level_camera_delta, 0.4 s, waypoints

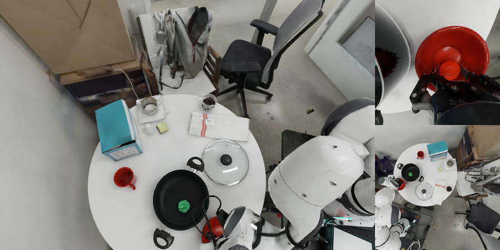R 136 880 -109, 0 100 0, 83 -1 -56, 75. Camera 903, 1 89 46, 100 -1 0

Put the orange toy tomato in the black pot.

R501498501500500500499
